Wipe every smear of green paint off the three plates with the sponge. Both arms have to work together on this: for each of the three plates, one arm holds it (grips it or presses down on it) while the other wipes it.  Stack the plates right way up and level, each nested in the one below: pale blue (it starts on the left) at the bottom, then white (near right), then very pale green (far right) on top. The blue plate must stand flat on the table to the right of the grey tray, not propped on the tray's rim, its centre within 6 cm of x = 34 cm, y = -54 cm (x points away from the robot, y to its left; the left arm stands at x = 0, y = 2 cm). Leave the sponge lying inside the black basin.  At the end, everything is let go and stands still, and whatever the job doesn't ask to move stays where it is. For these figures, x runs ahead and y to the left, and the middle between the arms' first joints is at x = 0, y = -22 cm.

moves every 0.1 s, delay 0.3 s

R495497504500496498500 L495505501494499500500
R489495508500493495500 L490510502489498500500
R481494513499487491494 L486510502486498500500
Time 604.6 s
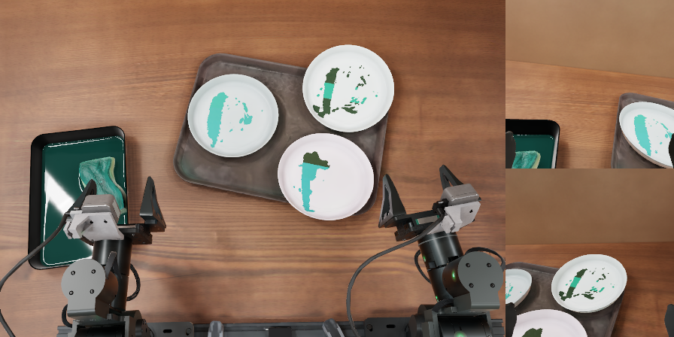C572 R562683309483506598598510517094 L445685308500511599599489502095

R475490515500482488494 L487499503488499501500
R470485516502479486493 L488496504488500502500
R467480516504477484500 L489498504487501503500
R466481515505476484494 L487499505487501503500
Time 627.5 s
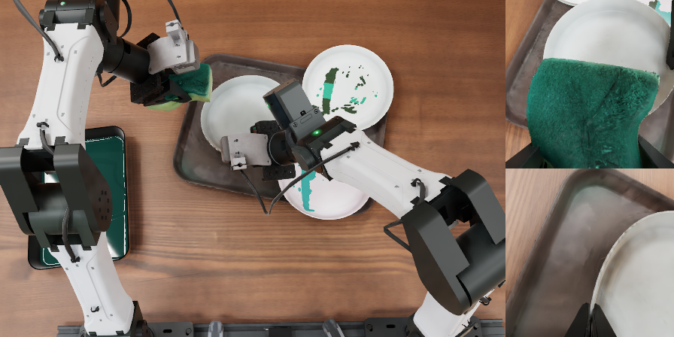C572 R494710326442580517489472595003 L469690351560579506513498401048

R519464510510505507498
R519469509510504507498
R523473506509504506498
R533474503508506506498
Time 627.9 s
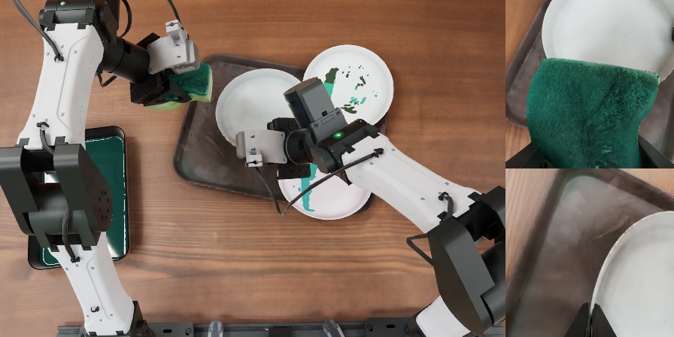C572 R502707326443579522495470595003 L469690351560579506513498401048

R519471507509503506498
R518471506510502506498
R523474504509502506498
R532475502509503505498
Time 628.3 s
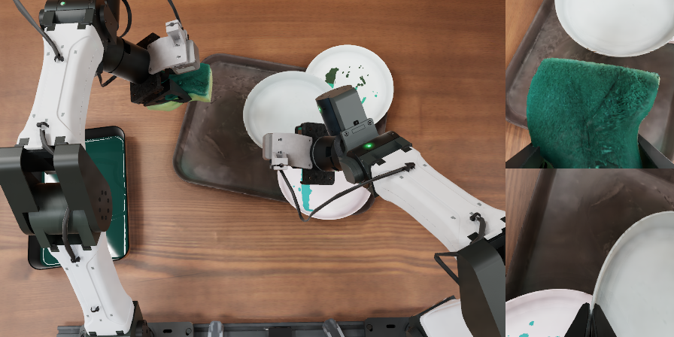C572 R513706325445579527504470595003 L469690351560579506513498401047

R519474505509501505498
R517474504510500506498
R522475502509500506498
R531476501509502505498
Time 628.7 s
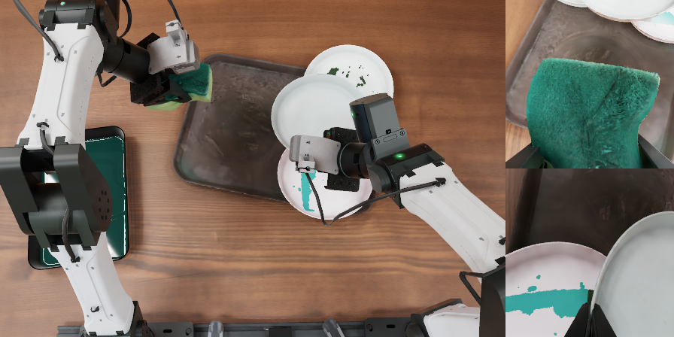C572 R525706323448579532512469594003 L469690351560579506513498401047

R518474505510500505498
R518475505511499505498
R523477503510500505498
R532478501510502504498
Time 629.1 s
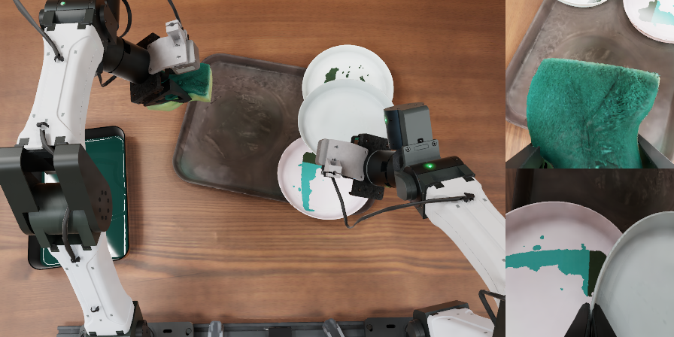C572 R535705320450579536519469593003 L469690351560579506513498401047

R519477505511499504498
R519476506511498503498
R524478504510499503498
R533478503511501503498
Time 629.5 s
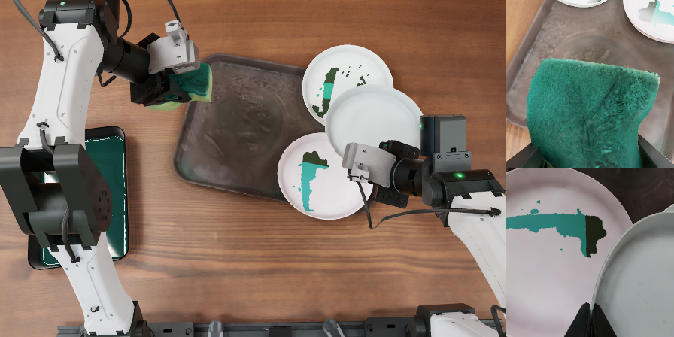C572 R546705318452578540526470592003 L469690351560579506513498401047

R521477506512499502498
R520480506513498502498
R525483505512498502498
R534486503511500502498
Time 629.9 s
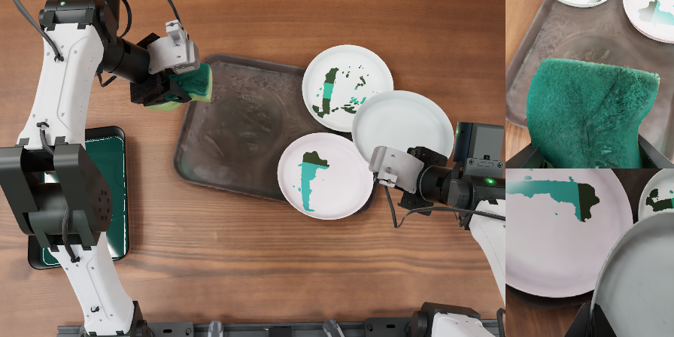C572 R557705315454578542533471590003 L469690351560579506513498401047

R532495505512498501498
R529504507512496500498
R526511506511494500498
R523513508512494500498
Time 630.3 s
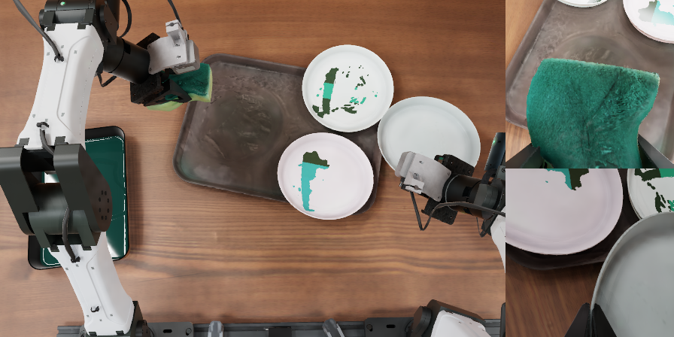C572 R568706313456578546539471587003 L469690351560579506513498401047

R519512510513494499498
R515509511512494499498
R510500513511494499498
R507498514511495499498
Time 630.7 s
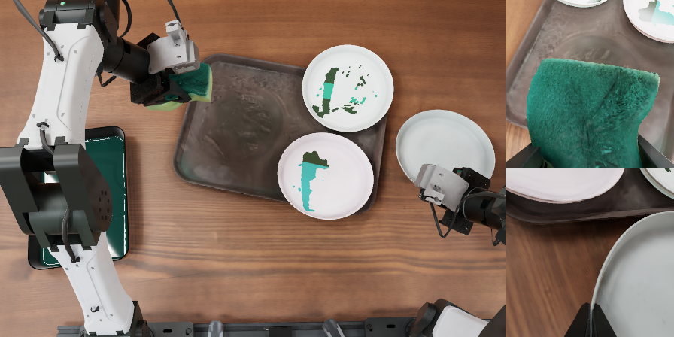C572 R577715310456577546540471587003 L469690351560579506513498401047

R505498516512496499498
R504499515511497500498
R504498514510497500498
R504497513508497500498
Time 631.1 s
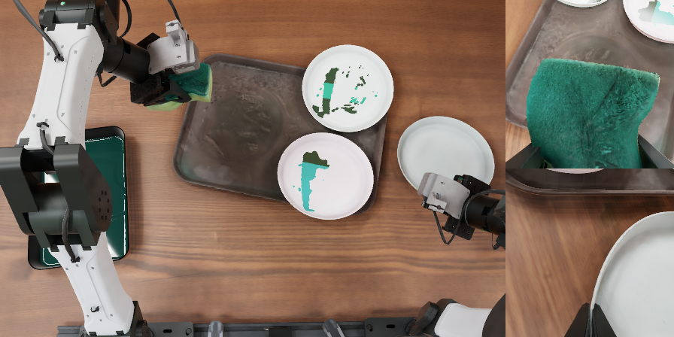C572 R579721309455577546538470587003 L469690351560579506513498401047

R504498511507498500498
R503500510506499500498
R503501509505499500498
R503501509504500500498
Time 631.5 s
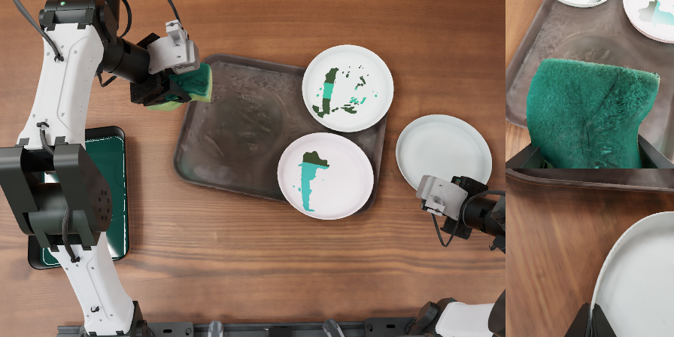C572 R579723310454575548536466587003 L469690351560579506513498401047

R504500508503500500498
R504499507
R504498506
R504498506
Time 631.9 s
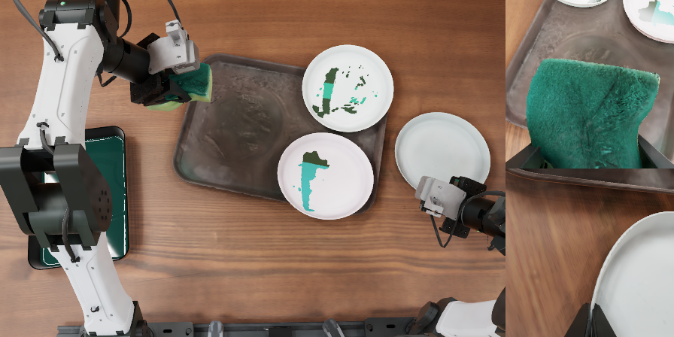C572 R579725311454573550535463586003 L469690351560579506513498401047

R504498507
R504498506
R504497505
R504497505
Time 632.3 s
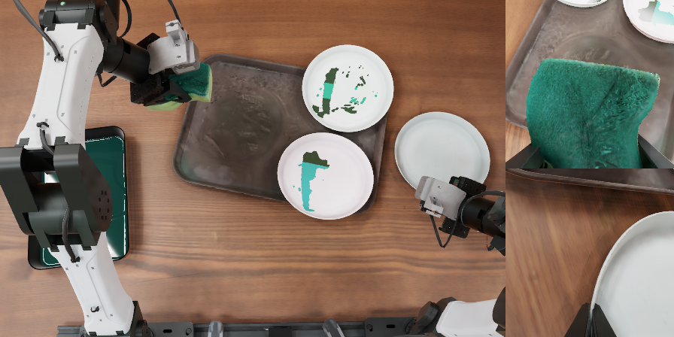C572 R579725312454573550535463586003 L469690351560579506513498401047

R504497505
R504497505
R503497504
R503497503
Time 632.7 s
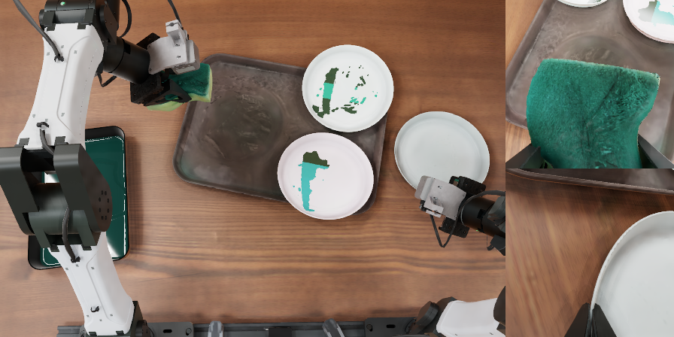C572 R579725312453573551535463586003 L469690351560579506513498401047

R503497503
R502497503
R502497502
R501498502
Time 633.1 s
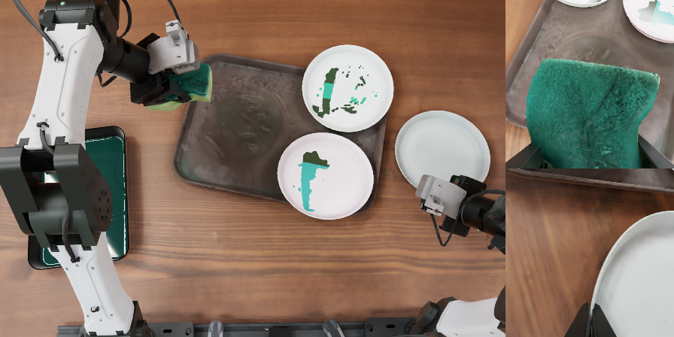C572 R579725312453573551536463586003 L469690351560579506513498401047

R500498502
R500498501
R500498501
R500498501
R500498501
R500498501
R499498501
R499498501
R499498501
R499498501501499500529
R499498501501499500529
R499498501501499500518
hold
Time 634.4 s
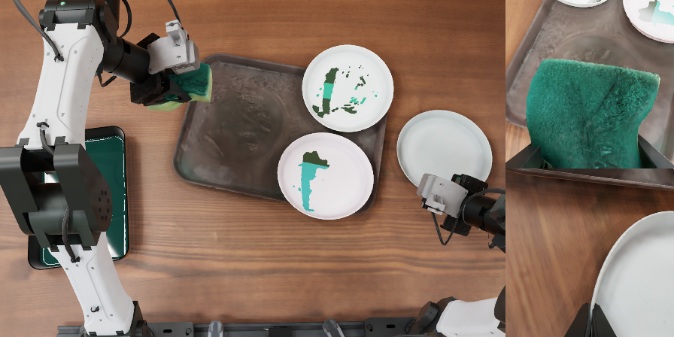C572 R580725313454573551536463586008 L469690351560579506513498401047

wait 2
R500489502 L509502492500499500490
R502479504 L517504483500498500490
R503466506 L524501475500496500490
R503460506 L530491472502496501490
